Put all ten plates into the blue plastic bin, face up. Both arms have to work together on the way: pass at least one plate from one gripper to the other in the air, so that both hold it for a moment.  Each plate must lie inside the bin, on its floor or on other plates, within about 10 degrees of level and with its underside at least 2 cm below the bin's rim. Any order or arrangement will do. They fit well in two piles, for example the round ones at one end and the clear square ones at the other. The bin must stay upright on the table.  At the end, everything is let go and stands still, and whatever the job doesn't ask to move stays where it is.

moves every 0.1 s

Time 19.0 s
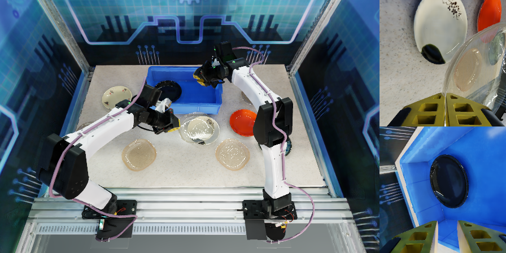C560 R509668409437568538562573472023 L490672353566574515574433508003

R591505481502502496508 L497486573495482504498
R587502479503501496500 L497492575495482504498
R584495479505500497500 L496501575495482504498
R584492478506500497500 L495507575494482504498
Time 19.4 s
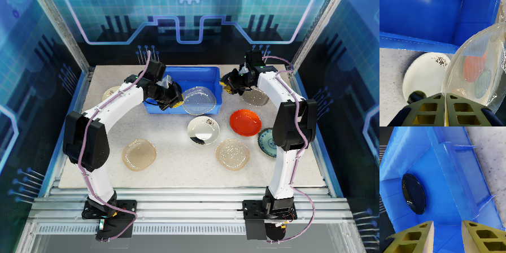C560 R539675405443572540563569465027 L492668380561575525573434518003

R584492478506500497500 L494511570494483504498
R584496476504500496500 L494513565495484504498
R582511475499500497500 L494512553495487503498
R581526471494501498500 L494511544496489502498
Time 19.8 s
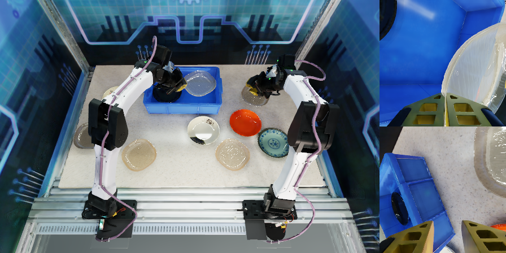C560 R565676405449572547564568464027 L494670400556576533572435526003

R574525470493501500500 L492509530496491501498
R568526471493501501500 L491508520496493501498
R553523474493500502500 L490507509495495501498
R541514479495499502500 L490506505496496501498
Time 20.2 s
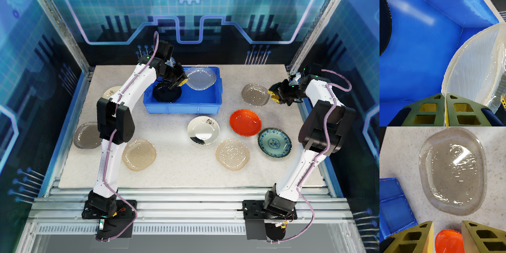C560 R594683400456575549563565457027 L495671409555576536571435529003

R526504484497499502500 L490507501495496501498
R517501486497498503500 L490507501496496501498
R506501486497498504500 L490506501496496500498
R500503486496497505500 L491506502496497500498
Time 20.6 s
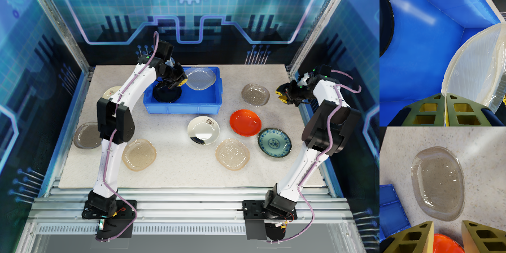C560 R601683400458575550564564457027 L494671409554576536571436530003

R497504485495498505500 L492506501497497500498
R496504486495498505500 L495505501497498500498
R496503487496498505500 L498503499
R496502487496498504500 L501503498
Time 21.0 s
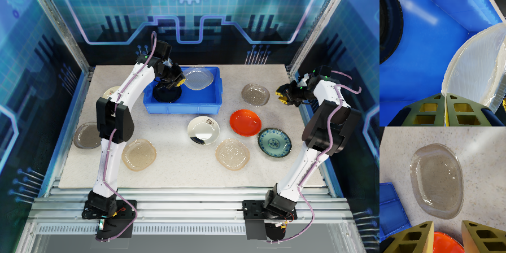C560 R601684399456575549563565457027 L492672409553577535570437534003

R497502488496499504500
R497502491497499503500
R497501494
R498501497
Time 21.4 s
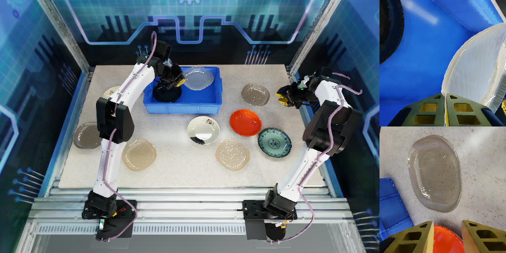C560 R600684397454575547562565456027 L492672409553577535570437534003

R499501498
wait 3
R499507502499500500500 L502509502
R497512504498499501500 L503518505498501501498
R493527509495498502500 L506539510496501502498
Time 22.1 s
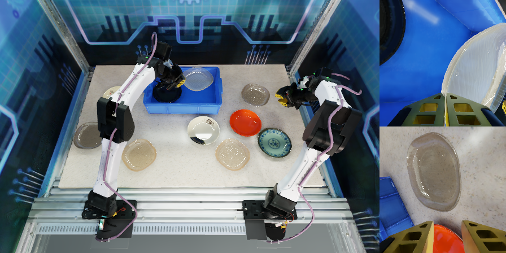C560 R600686397453575545561565455027 L492675410552578534570438535003

R490539514494496502500 L509555515495501502498
R489540517494496502500 L509555512495501502498
R487535517496495501500 L509545511496501502498
R489521515499496500500 L510523509
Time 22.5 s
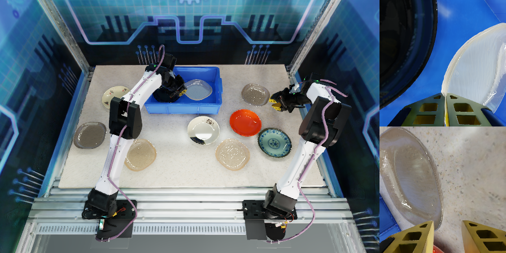C560 R598700400449577538560564452027 L493696413549583526572444541003

R493511513 L510508508502502499498
R496503510 L508499503
R497499509 L507496502503502499498
R498499509 L506497499
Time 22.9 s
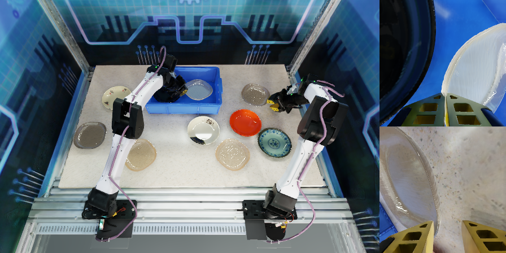C560 R597702400448577536560563452027 L494698415550583527572444540003

R497499509 L506497499
R497498509 L506497499
R497499509 L506497499
R498499508 L505497499
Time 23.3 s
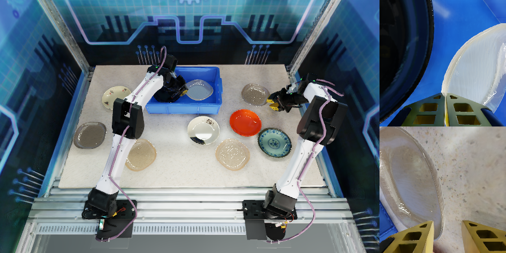C560 R596701401448577537561564453027 L495698414550583526572444540003

R499500505 L504497500
R496503505500499500500 L502486502503501499514
R492504507499498500500 L502475504506501498512
R488504509500497500500 L499464503507502496509
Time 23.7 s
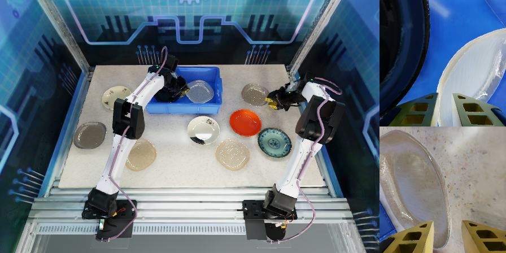C560 R595702404448577537562564455027 L496698414550582526572443539014

R484504509499497500500 L497452501509502494500
R488502504499498500473 L492431499511501490500
R494501502499500500473 L488410501514499486500
R497500497497501501489 L475395504518492483500
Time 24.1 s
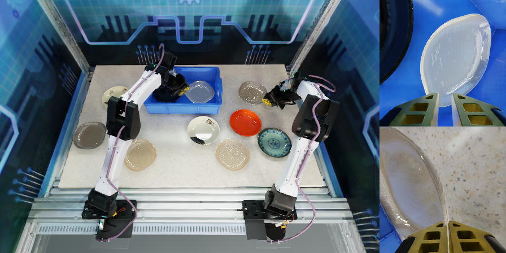C560 R591703406447577536564564458003 L495686411556578529569437535014

R499500495496501501500 L459392507519485483500
R497486492496501503500 L434415499514473487500
R495471490496501504500 L420436494510465490500
R496441492500502505498 L409461487506458492514
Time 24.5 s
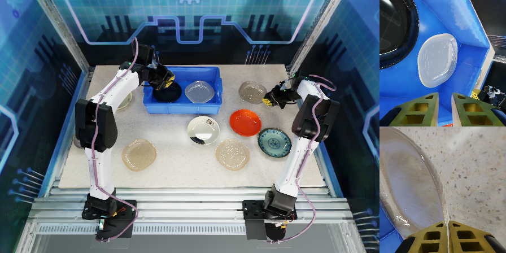C560 R590701405446577534564564457003 L477667406554569548553428544017

R498414496504503505498 L404472489506454494514
R491394506511504504498 L403484491507451495508
R483382513516505502498 L402490492508450495500
R455401509513504503498 L404500490508450496500
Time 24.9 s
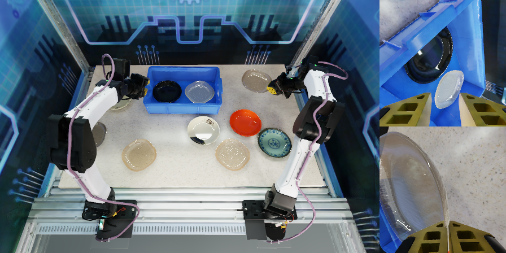C560 R589680410447573542562568461002 L450669399531569566528427563028

R428429503509501504499 L405507489507450496500
R408459497503499505499 L412512489507454497500
R405478497501500504499 L418515489506457498500
R413485501501502503499 L431523490503464499500
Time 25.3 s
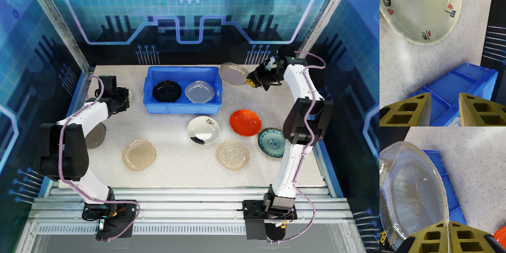C560 R557671409440570538562571466002 L426681393503571571500429571028

R422482504503504501499 L441531490500469500500
R426490507502505500499 L456522494501477501500
R425502509500505499499 L466517495500483501500
R423504508500504499499 L476509497501488501500
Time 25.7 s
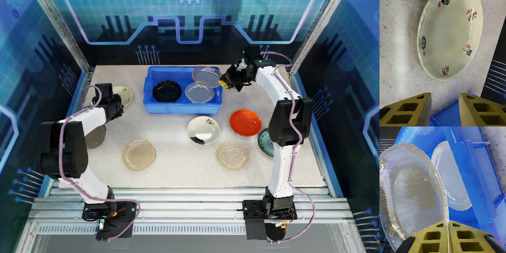C560 R528673408438571534563570467002 L416688390491572569487431571028

R422505510500504499499 L481502499502491501500
R427502513502503499499 L484501499501492501500
R432495514503503499499 L485502498500493501500
R446490515505504500499 L485503497500493501500
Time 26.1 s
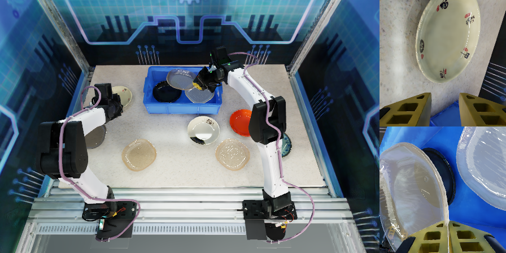C560 R500675408437571531565570470002 L415688391490571569485430570028

R458490513504504500499 L485503497500493502500
R474494510502505499499 L487503497500494502500
R484496510502505499499 L493503498500496501500
R496498508501505499499 L497502499
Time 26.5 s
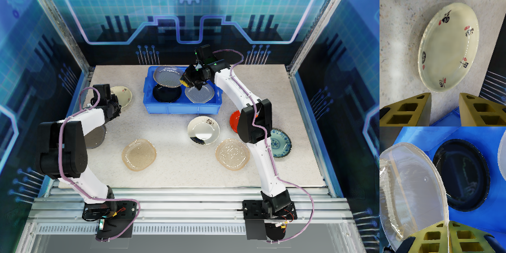C560 R488674410435569532564572473002 L412688390485571569483430569028

R503498506500505498499
R506497506500505499499
R506496506501505499499
R505496505501504499499
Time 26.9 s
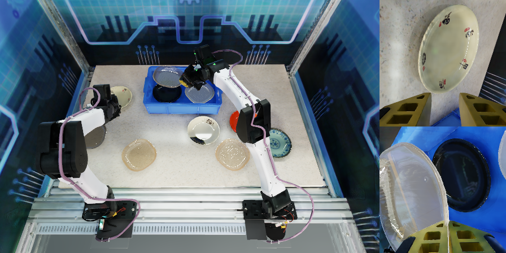C560 R488674410436569532564572472002 L412688390485571569482429568028

R505496505501504499499
R505496505501504499499
R504496504501503499499
R503496503
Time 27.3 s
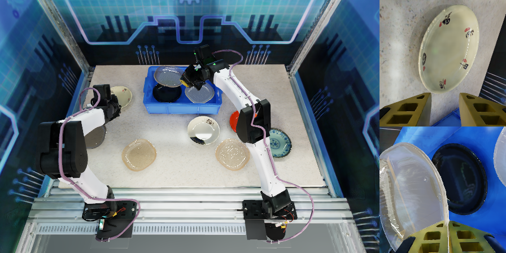C560 R489675411438570534564571470002 L412689390485571569482429569028

R502495502
R501495501
R500495500
R500496500
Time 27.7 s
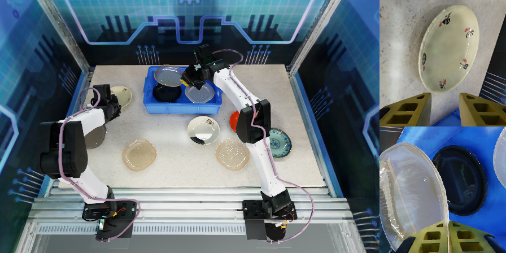C560 R489674412438570535564571470002 L412689390485571569482429569028

R500497500
R500497500
R499497499
R499498499
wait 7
R497506501 L500508501498501500500
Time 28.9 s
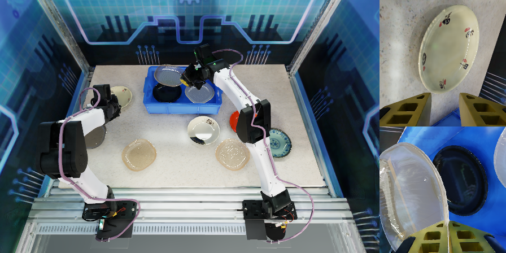C560 R489674412438570535564571470002 L412689390485571569482430569028

R495514502499499500499 L500516502496501500500
R488532504497498499499 L499528504493500500500
R482550506496497498499 L499533507492500500500
R480563505494497497499 L499524509494500500500
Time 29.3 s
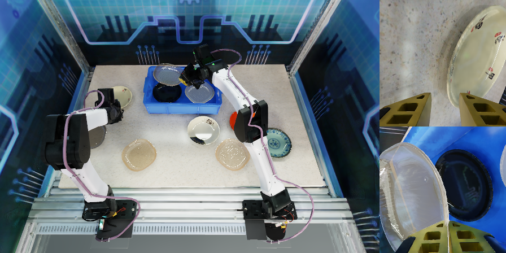C560 R487677414438570536564572471002 L412701388485578560482438576028

R481571500492497496499 L498511512
R485558497493497497499 L498496513
R490541498495498498499 L499491512
R494523499 L499490510
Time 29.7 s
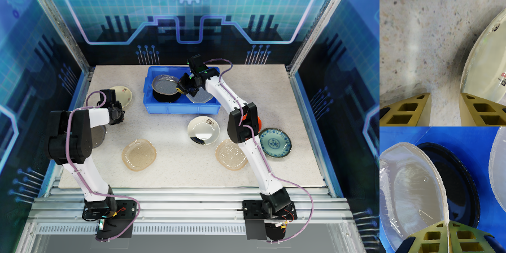C560 R483692414439573530566568469002 L411704389485579559482439577028

R495515499 L499491510
R496515497 L499491510
R497518496 L499491510
R497518496 L499492508
